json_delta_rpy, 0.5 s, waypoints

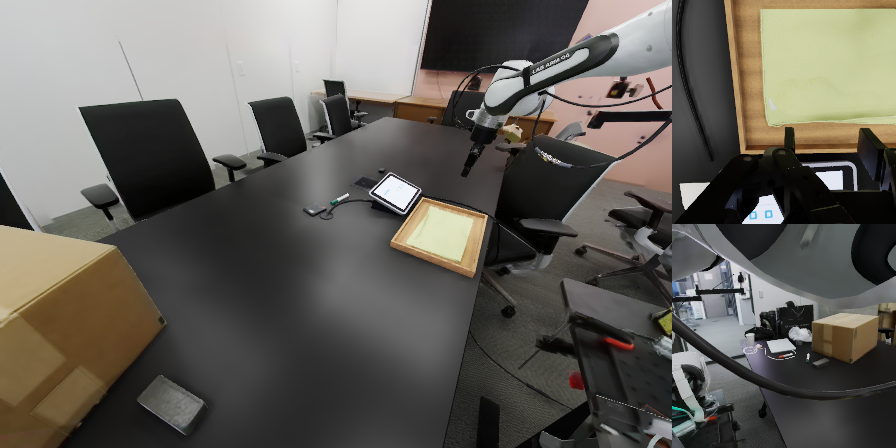R 521 -546 226, 10 0 -100, 1 100 0, 45. Camera 492 440 574, 42 -70 -57, -85 -53 2

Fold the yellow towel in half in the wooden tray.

{"arm": {"position": {"x": 3.4, "y": -1.3, "z": 1.7}, "rotation": {"roll": 0.1, "pitch": 0.0, "yaw": -0.2}}}
